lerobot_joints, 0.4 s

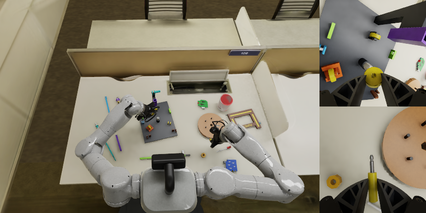R joints -4 9 -15 -125 45 55 34, 292 -323 78, 18 19 -97, 73 -69 0, 12. L joints 36 -50 -37 -98 -161 9 75, 473 58 129, 22 -44 -87, 52 -70 49, 29. Camera -106 45 1272, 48 -3 -87, -4 -100 1
{"right_j1.pos": -3.5, "right_j2.pos": 9.1, "right_j3.pos": -15.1, "right_j4.pos": -124.7, "right_j5.pos": 45.3, "right_j6.pos": 54.7, "right_j7.pos": 34.2, "right_grip.pos": 14, "left_j1.pos": 35.8, "left_j2.pos": -49.6, "left_j3.pos": -36.8, "left_j4.pos": -98.3, "left_j5.pos": -161.0, "left_j6.pos": 8.5, "left_j7.pos": 74.7, "left_grip.pos": 33}

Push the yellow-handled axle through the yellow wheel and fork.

{"right_j1.pos": -3.4, "right_j2.pos": -15.6, "right_j3.pos": -15.7, "right_j4.pos": -115.3, "right_j5.pos": 46.2, "right_j6.pos": 53.2, "right_j7.pos": 34.4, "right_grip.pos": 0, "left_j1.pos": 40.0, "left_j2.pos": -63.4, "left_j3.pos": -37.8, "left_j4.pos": -86.9, "left_j5.pos": -169.6, "left_j6.pos": -11.2, "left_j7.pos": 74.0, "left_grip.pos": 0}
